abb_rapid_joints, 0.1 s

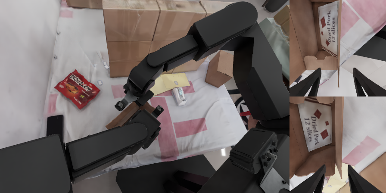R joints -103 8 111 -93 -95 21 69, 492 44 212, 0 1 -100, 98 21 0, 40. L joints 106 -35 -114 137 97 22 -68, 368 114 211, 0 0 -100, -97 -24 0, 56. Torso joints 220. Base. Camera 338 207 711, 27 -37 -89, -56 -81 17
T_ROB_R: MoveAbsJ [-103.4,8.1,111.3,-93.0,-95.4,20.7,68.5], vmax, fine, tool0;
T_ROB_R: g_MoveTo 40.0;
T_ROB_L: MoveAbsJ [106.3,-35.0,-114.1,137.4,96.9,22.3,-68.4], vmax, fine, tool0;
T_ROB_L: g_MoveTo 56.1;
Set_torso [220.0];
Set_base [0.0,0.0,0.0];

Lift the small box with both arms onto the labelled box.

T_ROB_R: MoveAbsJ [-102.6,7.9,112.0,-93.0,-93.2,20.2,67.2], vmax, fine, tool0;
T_ROB_R: g_MoveTo 40.4;
T_ROB_L: MoveAbsJ [104.5,-33.7,-115.7,137.4,94.5,23.6,-67.1], vmax, fine, tool0;
T_ROB_L: g_MoveTo 40.4;
